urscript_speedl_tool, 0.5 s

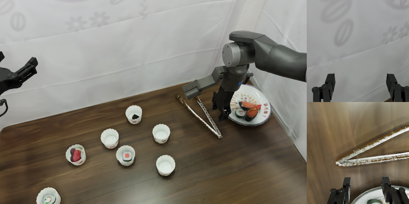R 217 712 439, -3 100 -7, -22 7 97, 44. L -292 385 370, 22 14 97, 97 0 -22, 72. Camera 801, 0 83 56, 100 0 0

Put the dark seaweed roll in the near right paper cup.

speedl(in_tool([-0.117, 0.025, -0.001, 0.01, -0.03, 0.02]), a=5) # right
rq_move(99) # right
speedl(in_tool([0.000, 0.000, 0.000, 0.00, 0.00, 0.00]), a=5) # left
rq_move(0) # left
